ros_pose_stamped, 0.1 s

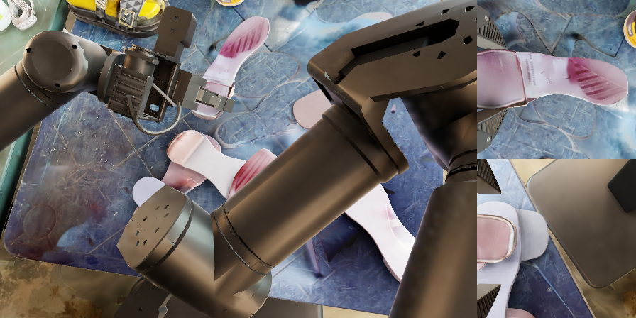R 192 -44 40, 0 4 -100, 55 84 3, 108. L 498 -31 69, 34 -14 -93, -40 -92 -1, 77. Camera 158 -195 703, 31 14 -94, 4 -99 -14
right_pose: {position: {x: 0.1924, y: -0.0436, z: 0.0403}, orientation: {x: -0.286, y: -0.958, z: -0.018, w: 0.004}}
right_gripper: {position: 0.1078}
left_pose: {position: {x: 0.4984, y: -0.0314, z: 0.0688}, orientation: {x: 0.962, y: -0.199, z: 0.186, w: 0.032}}
left_gripper: {position: 0.0768}

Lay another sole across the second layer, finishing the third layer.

right_pose: {position: {x: 0.1928, y: -0.0487, z: 0.0492}, orientation: {x: -0.294, y: -0.956, z: -0.018, w: 0.003}}
right_gripper: {position: 0.1074}
left_pose: {position: {x: 0.4984, y: -0.0316, z: 0.0688}, orientation: {x: 0.961, y: -0.199, z: 0.187, w: 0.032}}
left_gripper: {position: 0.0358}
